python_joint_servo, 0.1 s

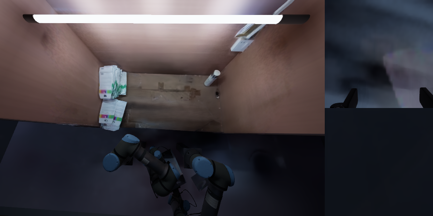R joints 253 9 69 -123 -124 150, -394 -167 -510, 74 37 -57, 45 -89 2, 87. L joints -35 16 107 -257 -110 -157, -221 -83 -391, -64 -35 -69, 43 -90 5, 87. Camera 214 -48 895, 25 3 -97, 4 -100 -2
right.servo_j([4.423, 0.157, 1.202, -2.145, -2.171, 2.613])
right.gripper.move(0.087)
left.servo_j([-0.616, 0.274, 1.868, -4.487, -1.924, -2.748])
left.gripper.move(0.087)

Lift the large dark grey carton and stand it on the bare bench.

right.servo_j([4.448, 0.221, 1.069, -2.001, -2.181, 2.670])
left.servo_j([-0.501, 0.467, 1.670, -4.508, -2.040, -2.606])
